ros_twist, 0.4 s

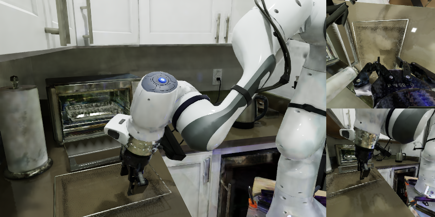R 431 313 75, 39 -20 -90, -71 55 -43, 57. Camera 86 787 457, 43 -86 -27, -90 -44 0

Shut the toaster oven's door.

twist: {linear: {x: 0.044, y: -0.104, z: 0.021}, angular: {x: -0.18, y: -0.20, z: -0.03}}
gripper: {position: 0.057}
